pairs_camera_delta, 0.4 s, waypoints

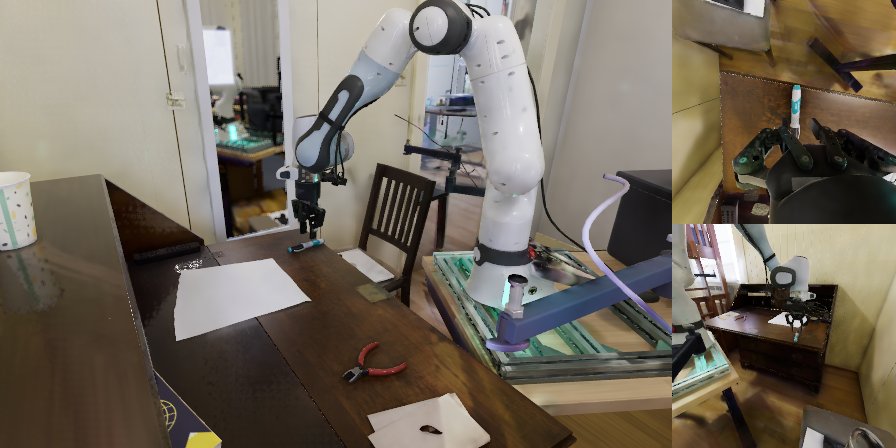R -85 27 1245, -2 93 36, 64 29 -71, 43. Camera 541, 0 -92 -38

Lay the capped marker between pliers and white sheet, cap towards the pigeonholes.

position x=-3 y=+30 z=+11 rotation rx=+0.3 ry=-1.2 rz=+0.0 grip=-1
